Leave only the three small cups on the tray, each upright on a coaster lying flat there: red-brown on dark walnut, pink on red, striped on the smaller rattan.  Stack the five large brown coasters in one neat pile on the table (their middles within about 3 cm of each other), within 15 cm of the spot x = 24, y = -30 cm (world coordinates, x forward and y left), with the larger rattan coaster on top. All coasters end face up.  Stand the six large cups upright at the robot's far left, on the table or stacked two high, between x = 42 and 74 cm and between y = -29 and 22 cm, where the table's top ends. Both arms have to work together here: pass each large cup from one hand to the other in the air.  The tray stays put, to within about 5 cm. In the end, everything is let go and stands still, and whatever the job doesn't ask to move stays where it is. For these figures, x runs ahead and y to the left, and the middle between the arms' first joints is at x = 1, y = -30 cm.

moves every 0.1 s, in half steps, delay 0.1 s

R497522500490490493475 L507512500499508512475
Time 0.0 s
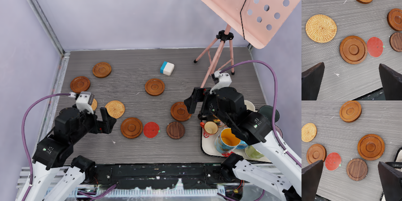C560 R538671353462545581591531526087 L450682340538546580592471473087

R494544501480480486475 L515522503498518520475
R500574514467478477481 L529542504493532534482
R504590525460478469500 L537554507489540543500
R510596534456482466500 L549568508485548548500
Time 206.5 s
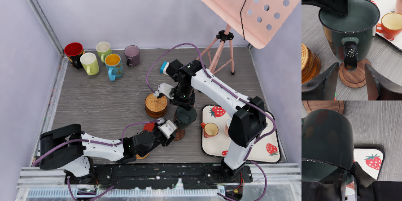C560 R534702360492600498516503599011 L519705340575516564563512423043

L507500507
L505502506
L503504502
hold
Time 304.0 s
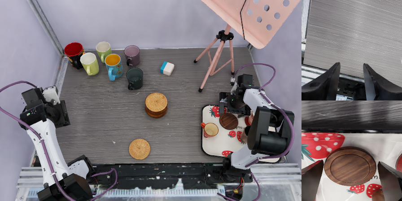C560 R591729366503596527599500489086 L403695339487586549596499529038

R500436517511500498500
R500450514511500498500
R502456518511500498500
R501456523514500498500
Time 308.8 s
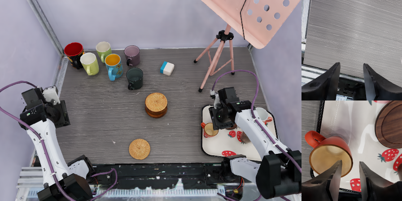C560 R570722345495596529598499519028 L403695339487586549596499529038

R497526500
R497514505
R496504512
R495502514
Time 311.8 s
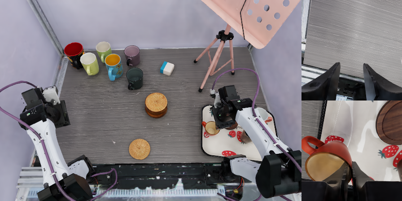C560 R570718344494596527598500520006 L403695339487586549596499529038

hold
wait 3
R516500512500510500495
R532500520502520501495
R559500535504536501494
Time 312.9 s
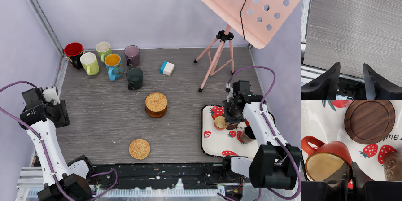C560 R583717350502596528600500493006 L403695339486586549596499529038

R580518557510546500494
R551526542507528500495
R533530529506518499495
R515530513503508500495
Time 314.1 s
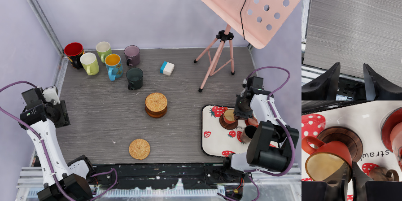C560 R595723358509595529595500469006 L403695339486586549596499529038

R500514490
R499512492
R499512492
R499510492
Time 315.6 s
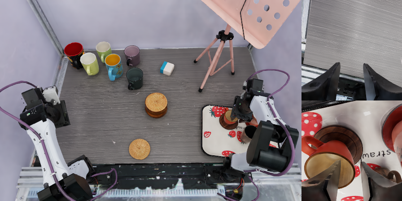C560 R595725356509596527595500468033 L403695339486586549596499529038

R500494503
R500494503
R500494503
R500494503
R500494503
R500474503
R500454503
R490432493496498499500
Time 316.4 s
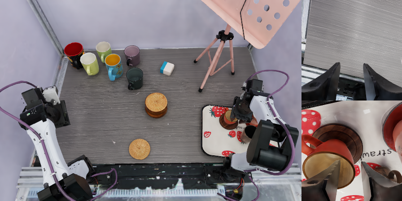C560 R595725356508596526595500468034 L403695339486586549596499529038

R478422482493496500500
R443436469493484500500
R409454462490474500500
R384470459490466500500
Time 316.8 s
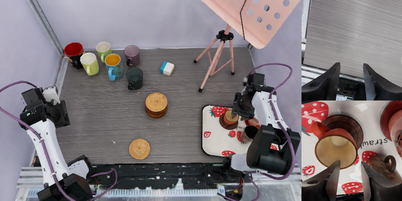C560 R592716355508597524596499473034 L403695339486586549596499529038

R376476461490464500500
R381478464493466500500
R384476466494466501500
R386474470497466500500
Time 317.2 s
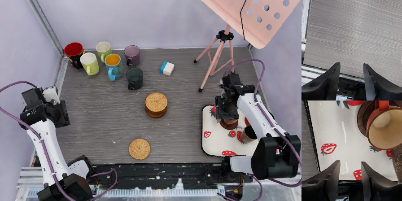C560 R572713349502598520600498498034 L403695339486586549596499529038

R384470474499466502500
R378472474499462502500
R375478472494460501500
R367486469493456500500
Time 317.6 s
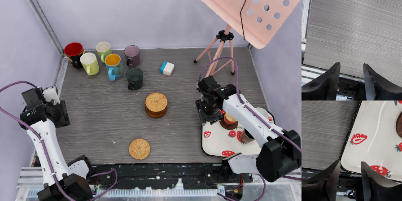C560 R553710345497598519597499523034 L403695339486586549596499529038

R360490466493452500500
R349496464494446498500
R341500461492440497500
R339510457492438494500
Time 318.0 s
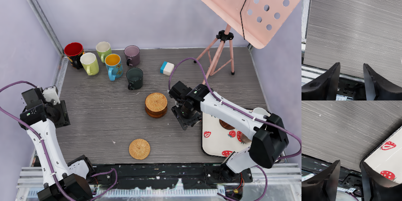C560 R531709341493599514586499551034 L403695339486586549596499529038

R342518453490434493500
R350522449488434489500
R355522448487434488500
R368520450487438488500
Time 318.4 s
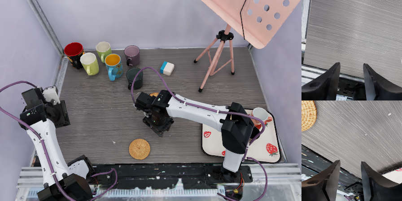C560 R505713336494599509564497577034 L403695339486586549596499529038

R383518451487442488500
R402514455487450488500
R413512457488458489500
R428510463490466490500
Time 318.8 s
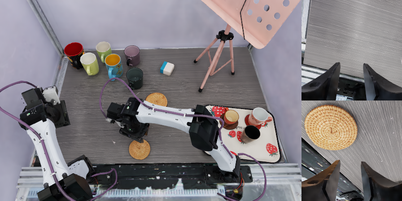C560 R483717332496600504541497591034 L403695339486586549596499529038

R440508467492474494500
R453506474494482498500
R456504479496490502500
R474500481496494502500
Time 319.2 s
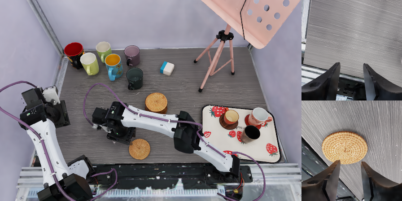C560 R471720330496600504529497596034 L403695339486586549596499529038

R487498481494496501500
R501498478494496498500
R501498478494496498500
R500498480494496498500
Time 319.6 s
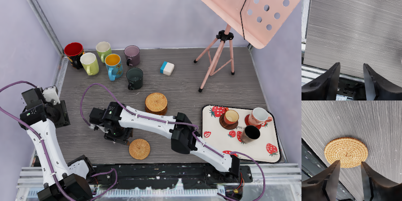C560 R469720330495600504529497596034 L403695339486586549596499529038

R500498480494496498500
R498498482
R498500486
R500502493
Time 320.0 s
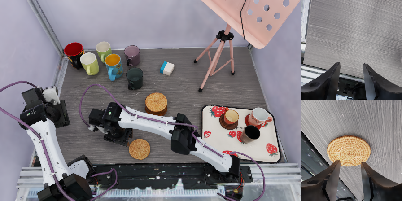C560 R469719328495600502527499596034 L403695339486586549596499529038

hold
hold
hold
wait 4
R494500505502502504540
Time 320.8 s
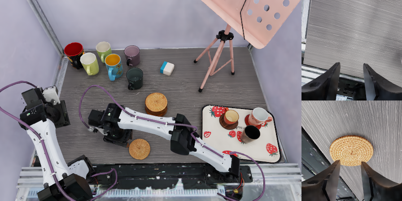C560 R469720327496600501527500596034 L403695339486586549596499529038

R485502507503502507540
R474506509504500515540
R466510510507500522515
R475538507506500516511
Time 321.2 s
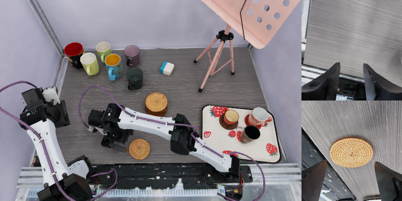C560 R468721328495600502527500596080 L403695339486586549596499529038

R482546504504500515500
R489536502503502512500
R496528502501502508500
R496508502503500507500
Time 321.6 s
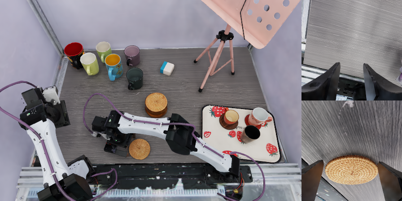C560 R469734327497600501527500596086 L403695339486586549596499529038

R496498502503502507500
R501496498503500507500
R504498498503502507500
R508498499
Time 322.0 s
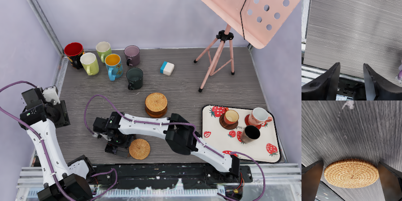C560 R470735327496600501527500596086 L403695339486586549596499529038

R508498499
R511498498
R515498496
R518500496
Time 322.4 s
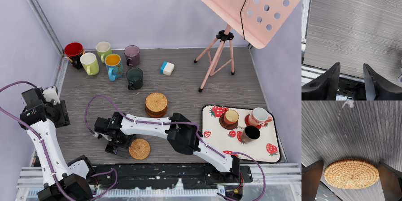C560 R470735327494600502526500596086 L403695339486586549596499529038

R521500495
R521500495
R521500495
R523504495498500496500
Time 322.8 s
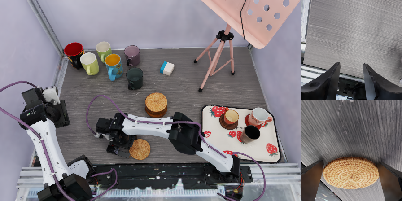C560 R471735327493600502526500596086 L403695339486586549596499529038

R525506493
R523504495
R522504493499500494500
R519506494499502494500
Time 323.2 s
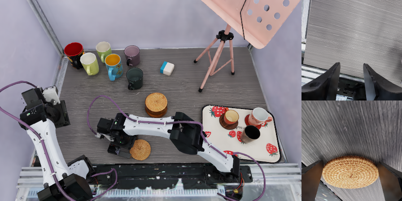C560 R472735326493600502526500596086 L403695339486586549596499529038

R516504494
R518504496499502494500
R518504496
R518504496
R515504496
R510504497
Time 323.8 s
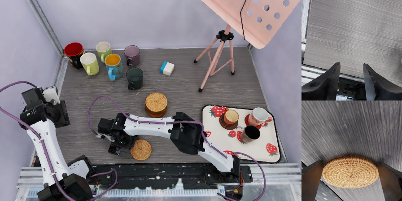C560 R473735326493600502526500596086 L403695339486586549596499529038

R510504497
R510504497
R510504497
R507504497
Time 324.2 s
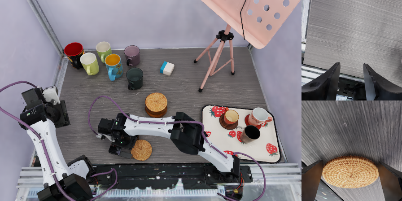C560 R473735326494600502526500596086 L403695339486586549596499529038

R504504498
R503504500
R503504500
R503504500
R501504498
R501504498
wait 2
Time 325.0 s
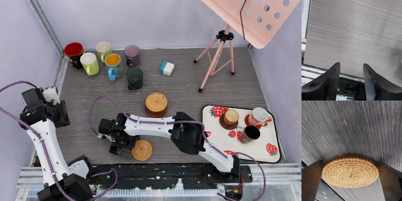C560 R474735326494600502527500596086 L403695339486586549596499529038

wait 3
R500504500498500499494
R500504500498500499494
R500502500500498500494
R497502500500498500491
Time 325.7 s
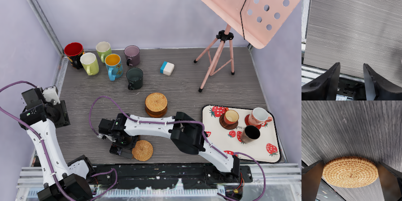C560 R474735326495600501527500596084 L403695339486586549596499529038

R497502500500498500494
R496502502500498500494
R496502502502498501504
R496502502
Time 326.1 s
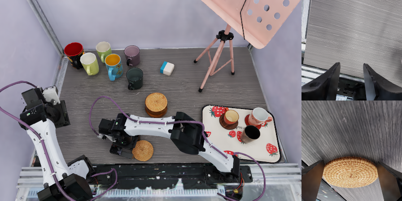C560 R475735325496600501527500596083 L403695339486586549596499529038

R496502502
R496502502
R496502502
R496502502
R496496502
R496490502
R496482502
R496474502
R494452501
R490430503
R484418506501500508500
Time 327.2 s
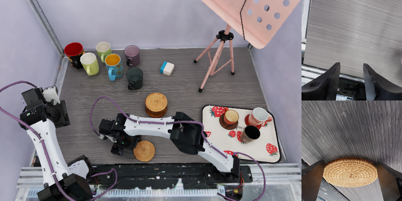C560 R477734325500600500527500596082 L403695339486586549596499529038

R480416508503500512500
R484434506502500511500
R488450503503500510500
R485456504502500511500
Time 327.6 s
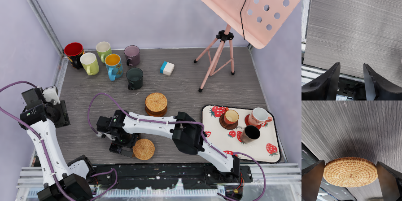C560 R476728325500600500527500596082 L403695339486586549596499529038

R481458506503500512500
R478460507504500515500
R477460505504498515500
R479466505504498515500
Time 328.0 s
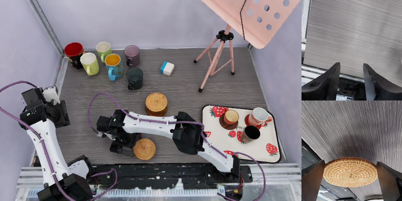C560 R477727325501600500527500596082 L403695339486586549596499529038

R481468506503500512500
R487472505503500510500
R488474503503500510500
R494480501503500507500
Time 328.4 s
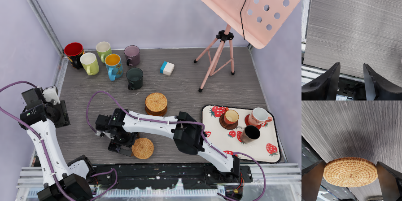C560 R475725326498600501527500596082 L403695339486586549596499529038

R500488500
hold
R503510500
R504514498
